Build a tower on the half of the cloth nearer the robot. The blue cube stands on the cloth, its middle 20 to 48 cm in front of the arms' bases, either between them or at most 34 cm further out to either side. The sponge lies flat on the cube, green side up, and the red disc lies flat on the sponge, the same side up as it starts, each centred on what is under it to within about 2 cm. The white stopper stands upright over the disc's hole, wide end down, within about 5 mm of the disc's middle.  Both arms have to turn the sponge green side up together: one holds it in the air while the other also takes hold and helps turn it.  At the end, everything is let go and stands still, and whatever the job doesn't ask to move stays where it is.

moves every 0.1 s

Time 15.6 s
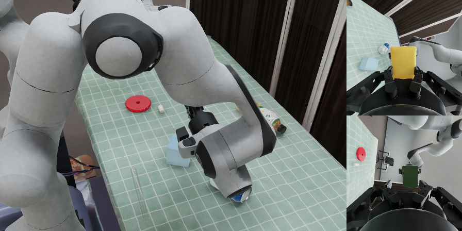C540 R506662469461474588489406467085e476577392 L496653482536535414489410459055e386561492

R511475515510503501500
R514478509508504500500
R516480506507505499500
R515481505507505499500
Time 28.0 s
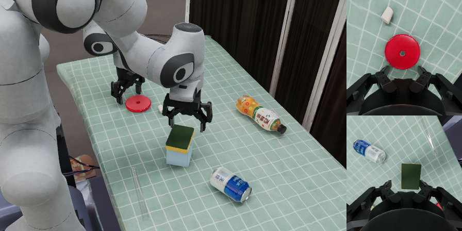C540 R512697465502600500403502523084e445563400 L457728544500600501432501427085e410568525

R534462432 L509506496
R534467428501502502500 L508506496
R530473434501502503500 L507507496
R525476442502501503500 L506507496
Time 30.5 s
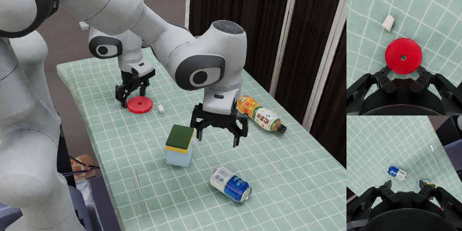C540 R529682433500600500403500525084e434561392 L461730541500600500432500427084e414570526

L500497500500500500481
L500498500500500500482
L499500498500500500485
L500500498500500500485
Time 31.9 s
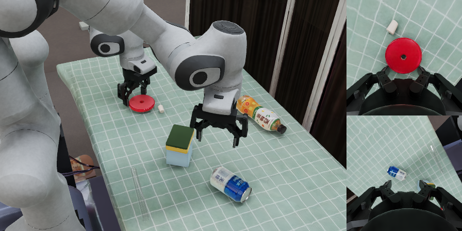C540 R529682433500600500403500525084e434561392 L462728541500600500434500425081e412568524

L493494501
L494494501
L496495501
L498497501
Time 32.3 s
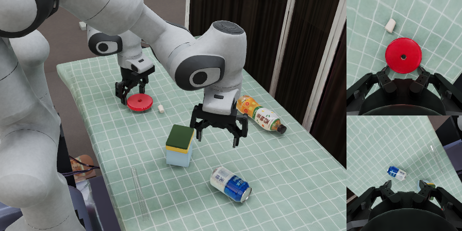C540 R529682433500600500403500525084e434561392 L461726541500600500432500426081e410567523

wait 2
L501502499
L501502499
L501502499
L501502499
L501502499
L501502499
L501502499
L501502499
L501505499
L501509499
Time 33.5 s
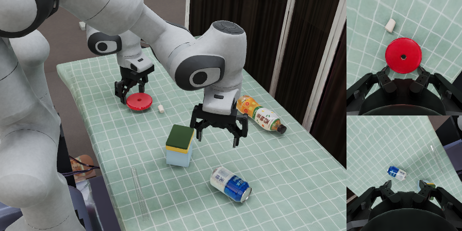C540 R529682433500600500403500525084e434561392 L460726541500600501432501427081e409567522

L501512499
L502515500
L504513501500500500514
L506510501
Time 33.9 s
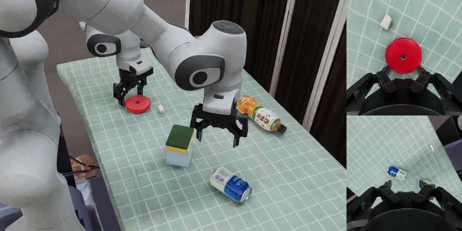C540 R529682433500600500403500525084e434561392 L459728541498600500431499427082e411568523

L507507501500495499500
L506505501500491498500
L505505500500488498500
L503504500500487498500
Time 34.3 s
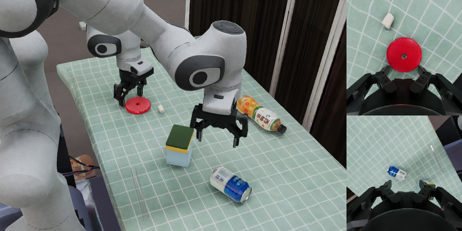C540 R529682433500600500403500525084e434561392 L459729540498600500436499423085e412568523

L505505499500490498500
L506504497500493498500
L508504496500495498500
L508504495500496498500
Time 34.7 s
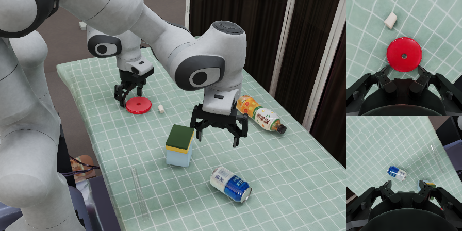C540 R529682433500600500403500525084e434561392 L459729540498600500440499420085e412568523

L509504496500496498500
L510504497500496498500
L509504498500497498500
L508504499500497498500
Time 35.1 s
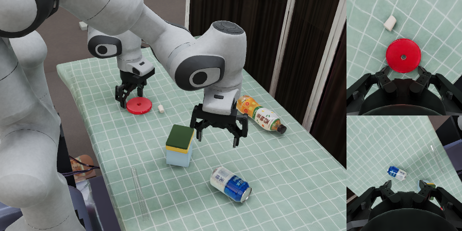C540 R529682433500600500403500525084e434561392 L460729539498600500440499420085e412568523

L507505500500497498500
L507505501500497498500
L507505501500497498500
L507505501500497498500
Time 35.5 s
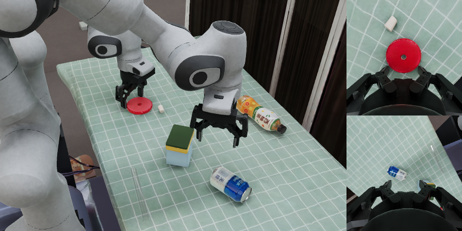C540 R529682433500600500403500525084e434561392 L460729539499600500441500419085e413568523

L506504500
L505504500
L503502501
L502501501
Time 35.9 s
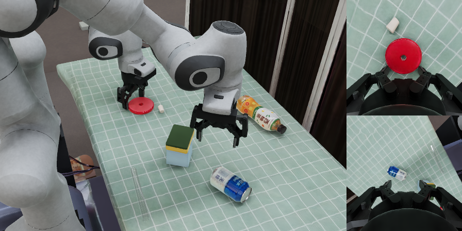C540 R529682433500600500403500525084e434561392 L462730539500600500442500418085e414569524

hold
hold
hold
hold
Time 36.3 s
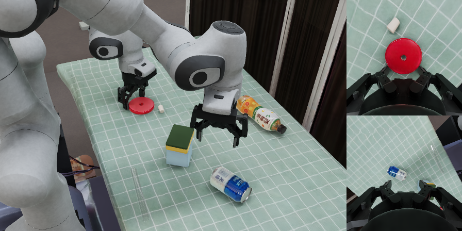C540 R529682433500600500403500525084e434561392 L462730539500600500442500418085e415570524

hold
hold
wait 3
L500498500
L500498499
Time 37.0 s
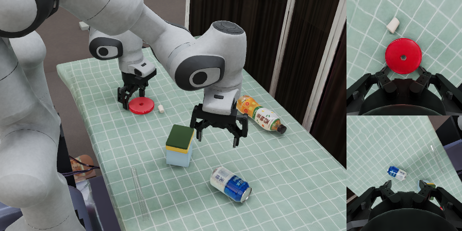C540 R529682433500600500403500525084e434561392 L462730539500600500442500419085e415569524

L500498499500500500481
L500498499500500500481
L500498499500500500482
L498499498499500501489
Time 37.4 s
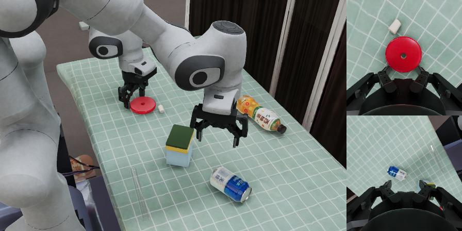C540 R529682433500600500403500525084e434561392 L462729539501600501442501418077e414569523

L497500497499500501489
L497500497499500501489
L497497498
L497493498
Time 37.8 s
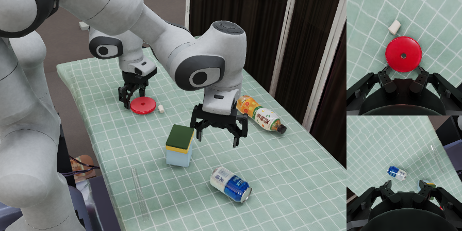C540 R529682433500600500403500525084e434561392 L463729539501600500442501419077e414569523

L496490499
L496487500
L495487501
L494489501
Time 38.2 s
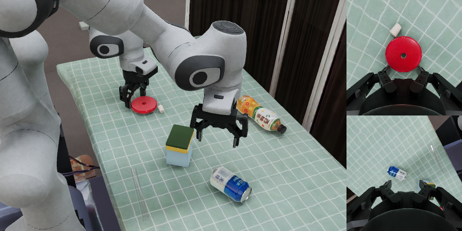C540 R529682433500600500403500525084e434561392 L464728538501600500443501418077e412568523

L493491501
L492493500
L491494500
L491494500
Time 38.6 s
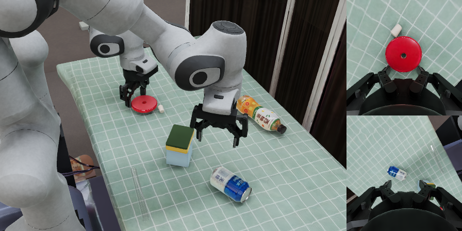C540 R529682433500600500403500525084e434561392 L464727539501600500443500418076e412568523

L492495500
L494495501
L496497500
hold
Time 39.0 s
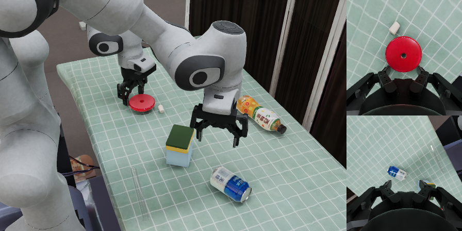C540 R529682433500600500403500525084e434561392 L461725539500600500442500418076e409567521

hold
L502501500
L502502500
L502502500
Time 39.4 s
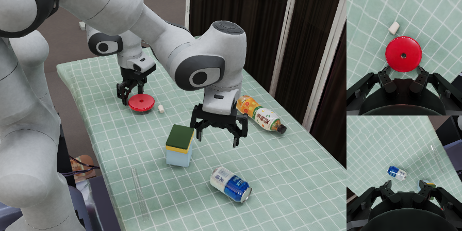C540 R529682433500600500403500525084e434561392 L461725539500600500442500419076e409566520

L502502500
L502502500
L502502500
L502502500
L502502500
L502505500
L502509500
L502512500
L502515500
L504514499500500500514
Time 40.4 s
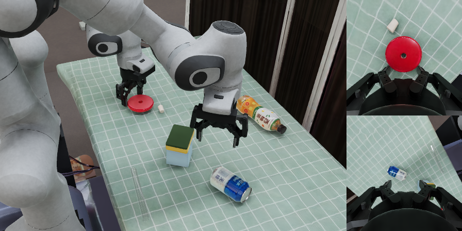C540 R529682433500600500403500525084e434561392 L460727539499600500441499419076e410567521

L506511499500499499509
L507508498500498499509
L507506499
L506505499
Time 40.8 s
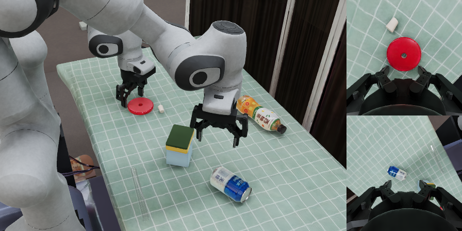C540 R529682433500600500403500525084e434561392 L461728539499600500441499419085e412568522

L505505499
L504505498
L503505499
L502503499
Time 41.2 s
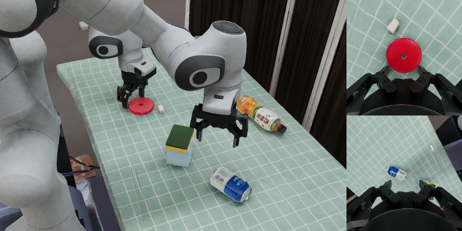C540 R529682433500600500403500525084e434561392 L462729538499600500442500418085e413569523

hold
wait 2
L500498501
L498490502
L496482503
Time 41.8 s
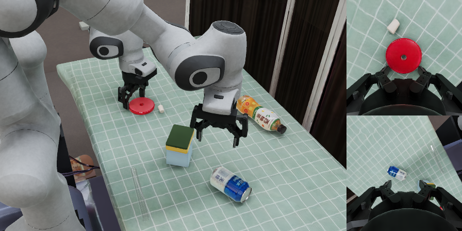C540 R529682433500600500403500525084e434561392 L462729538499600500443499418085e414569524

L494475504
L490469506
L487473506
L485479504502502501500
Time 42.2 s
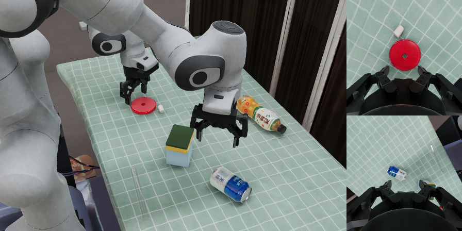C540 R529682433500600500403500525084e434561392 L464724540501600499444500417085e409567521

L484486501501502502500
L484492499501502502500
L485494499500502502500
L486494499
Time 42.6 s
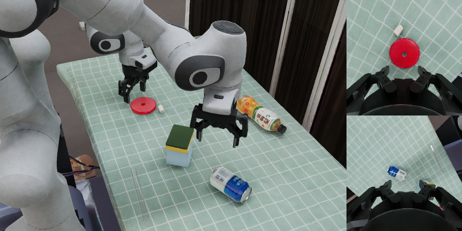C540 R529682433500600500403500525084e434561392 L463723540501600500443501417085e408566519

L488494500
L492494501
L496495501
L499497501
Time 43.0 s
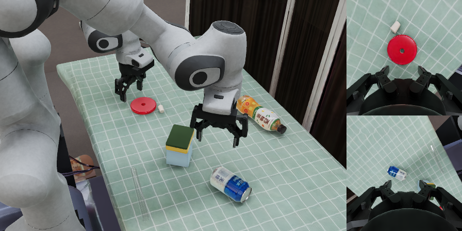C540 R529682433500600500403500525084e434561392 L460722540500600500442500418085e405564517

hold
L501502500
L502503499
L501503499
L502503499
L502503499
L502503499
L502503499
L502503499
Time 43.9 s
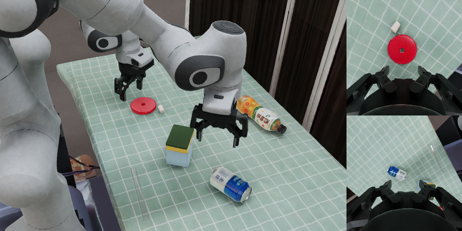C540 R529682433500600500403500525084e434561393 L460721540500600501442500418085e404564516

R494502510501497501460 L503497502497506499460
R488504520502494501460 L504491505496512499460
R477506538503489502460 L507490512493521497460
R467508554505485502463 L509489520492528495463
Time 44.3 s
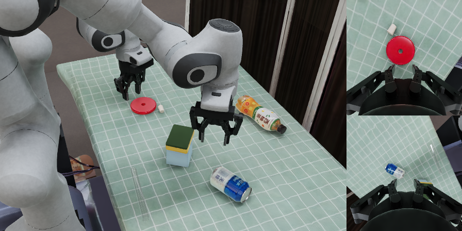C540 R526683439500600501402499518047e434561393 L460720541501600495432497427047e404564516

R458505568506483502478 L512494525491534492478
R453502576506482502488 L513499527491537491488
R451499579507482502500 L513503523492530492500
R452497579507482502500 L514507519493521494500
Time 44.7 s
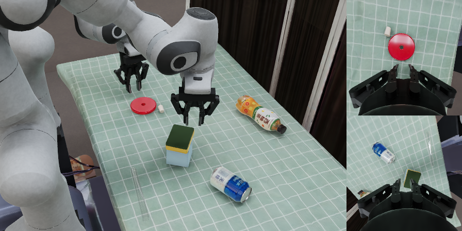C540 R512683460498600506400498499030e432561396 L462719548505599486411498454030e404565519

R453496579507481502500 L513513511495511496500
R455496580507481502500 L511517504497506498500
R455498582508481502500 L509517501498503499500
R455501584508481503500 L507515502
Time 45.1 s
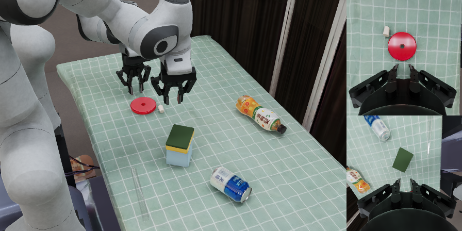C540 R498681482498599511402500479030e432561398 L463723549506598481408498460030e406567526

R456512582508482503500 L506513504
R457523581507483503500 L505511506
R465546569505488504500 L505508507
R472566557503491503500 L504505507
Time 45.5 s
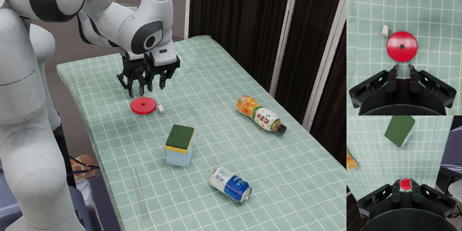C540 R485685502496598517407502464030e438563404 L463725548506598480408498460030e408569529

R481581544501496503500 L505503507
R486588537500499503500 L505502507
R491580529499500503500 L504502507
R495570524 L504502507
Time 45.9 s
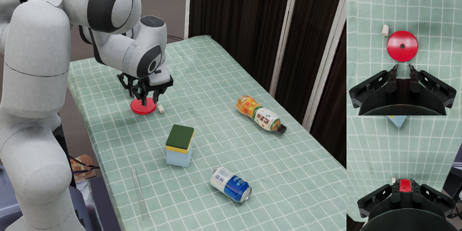C540 R479707512493598519408501461030e455572417 L464726549506598481408498461030e408569529

R499553518 L504502506
R502541513 L503502503
R504527509 L502501501
R504519507
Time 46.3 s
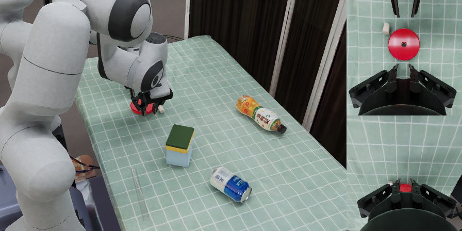C540 R478722515490598519408499461030e463580426 L465726550507598482407499462030e409569530

R504514505
R503513505
R503512504
R502510504
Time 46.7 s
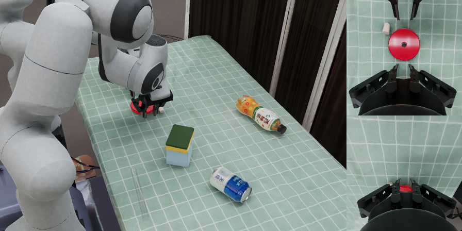C540 R478723515491598519408499461030e463581427 L465726550507598482408499462030e409570530

R502509504
R503508504
R503507504
R503507504
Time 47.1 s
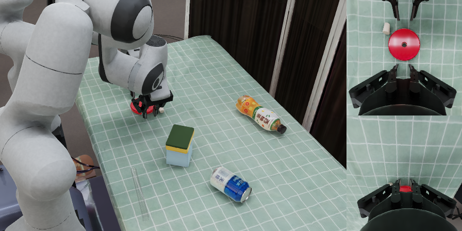C540 R478724515491598519408499461030e463582428 L465726550507598482408499461030e409570531

R502507504
R501505503
R500503502
hold
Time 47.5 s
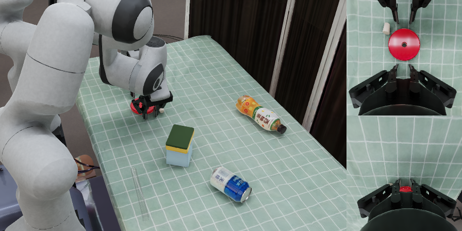C540 R478726516492598518408500461030e463583430 L465726550507598482408499461030e409569530

hold
R501498499
R500498499
R500498499
R500498499
R500498499
R500498499
R500498499
R500498499
R500499498
R500500498 L499499498
R500501498 L499500498
R500501498 L499501497
R500502498 L499502497
R500503498 L499503496
R500503498 L499503496
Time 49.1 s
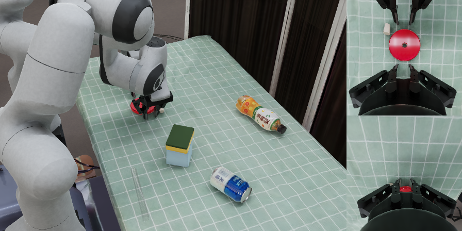C540 R479726516492598518408500461030e463583430 L465726550507598482408499462030e409569530

R500504498 L500503495
R500505498 L500503493
R499505498 L501502491
R499506499 L502502488
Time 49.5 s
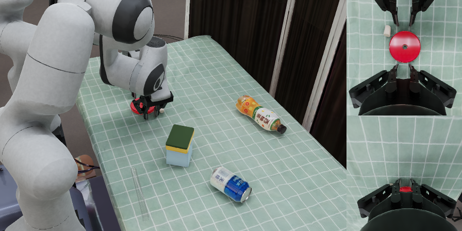C540 R479726516492598518408500461030e464584430 L466726548506598482408499462030e409569530

R499507499 L502503487
R499508499 L501503488
R498508499 L500503489
R498508499 L499503490
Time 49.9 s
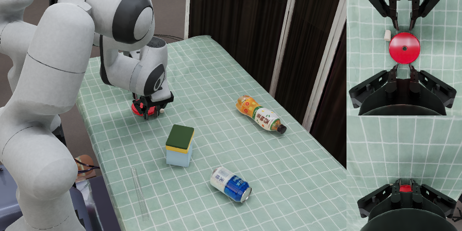C540 R479726516493598518408500461030e464584430 L467726546506598482408499462030e410569529

R498508499 L499503491
R498507500 L499503491
R497507501 L499503492
R497506502 L499502492
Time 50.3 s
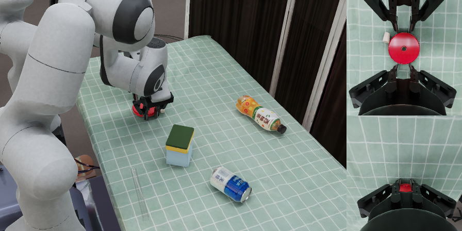C540 R479727516493598518408500461030e464584430 L468726544506598482407499462030e410569529

R497506502 L499502493
R497506503 L499503492
R496506504 L499504490
R496506505 L500505489
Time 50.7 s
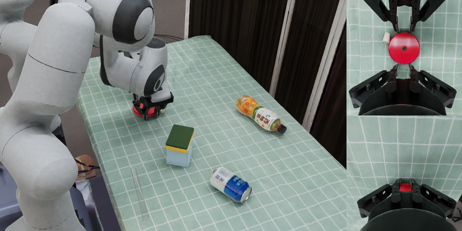C540 R479727516493598518408500461030e464584430 L468726544507598483408500462030e410569528

R496506505 L500505487
R496506505 L500505487
R496506505 L500505487
R496506505 L500505487
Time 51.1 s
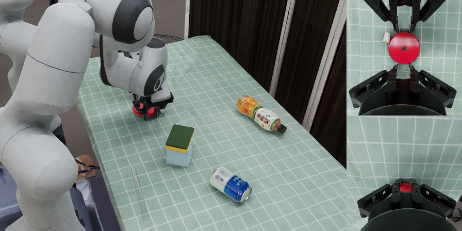C540 R479727516493598518408500461030e464584430 L468726544507598483408500462030e410569528

R496506505 L500505487
R496506505 L500505487
R496506505 L500505487
R496506505 L500505487
R496506505 L500505487
R496506505 L500505487
R496506505 L500505487
R496506505 L500505487
R496506505 L500505487
R496506505 L500505487
R496498505 L500498487
R496490505 L500492488
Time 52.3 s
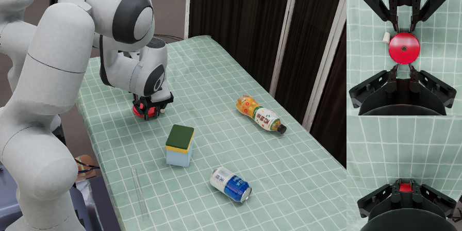C540 R479727516493598518408500461030e463584430 L468726544507598484408500462030e410569528

R496479504 L500481488
R496468503 L499470489
R496457504 L498462491
R494450504 L496458493
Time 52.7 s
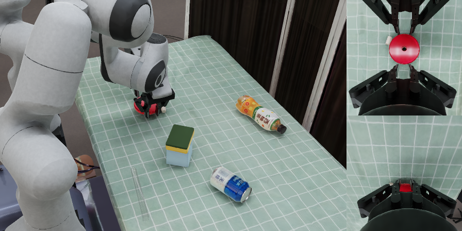C540 R481722516494598517408501461030e462581428 L470719543507598484408500460030e407566522

R491464504 L494475493
R490481503 L493493492
R489492502 L492504491497501500500
R489498502501501503500 L493509491496500500500
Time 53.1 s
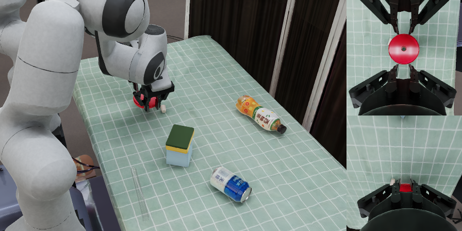C540 R481717516495598517408502460030e460578425 L469714543507599486408501461030e403563515

R491497504501501503500 L496508493496500500500
R493495505501501503500 L498507495496501499500
R493495506502501503500 L499506496497501499500
R493495506502501503500 L499506496497501499500
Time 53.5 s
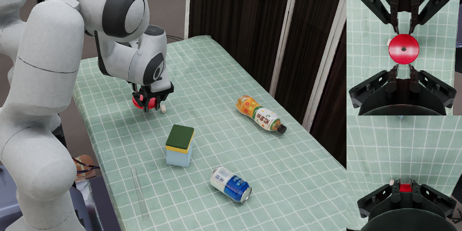C540 R480717515494598516408501461030e460578425 L468714543507599485408500460030e403563515

R494495506502501503500 L499506496497502499500
R495495505 L501506495497502500500
R497495505 L502505494
R499495504 L503504494
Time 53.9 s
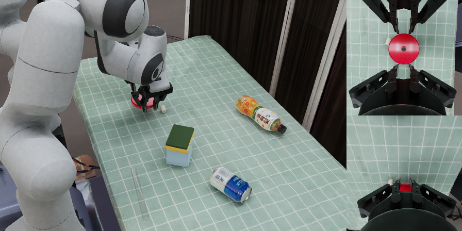C540 R478717515492598517408499462030e460578425 L467715543507598483408500460030e403564516

R500495505 L504502494
R500495505 L505502494
R500495505 L505501494
R500495505 L505501494
R500495505 L505501494
R500495505 L505501494
R500495505 L505501494
R500495505 L505501494
R502486500 L507492489
R505477494 L510484485
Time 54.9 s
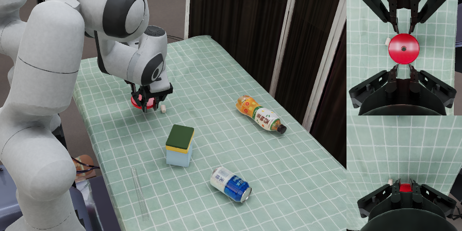C540 R479717515492598517408499462030e460577424 L467715542507598483408500460030e403563515

R509462486 L514468476
R512448479 L516453469
R514441472 L519442462
R515438466 L520436457
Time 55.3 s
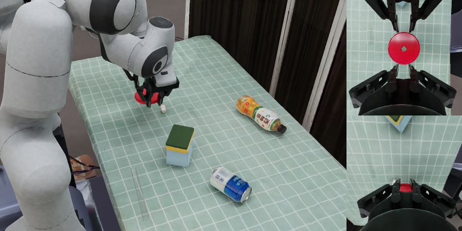C540 R483707510490598518408497462030e457572417 L471709538508598481408499461030e400562508

R517445459 L521440449
R518453454 L522447444
R521466449 L524459439
R522476446 L525469436
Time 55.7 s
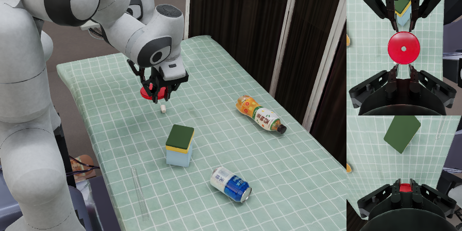C540 R490692495491598518408499461030e443564405 L479694523508598483407501463030e392561491

R524486444 L527479434
R525492443 L529485433
R526496442 L530488433
R527496442 L532490433
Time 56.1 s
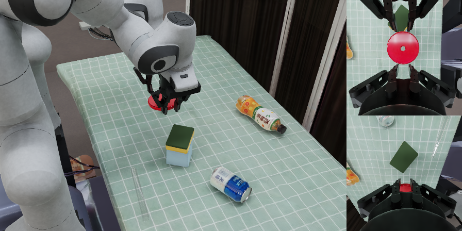C540 R499690478492598518408500461030e436562399 L486691505507598484407500463030e390562487

R526496443 L534492433
R525496443 L537494434
R521497450 L536497441
R517499456 L534499448
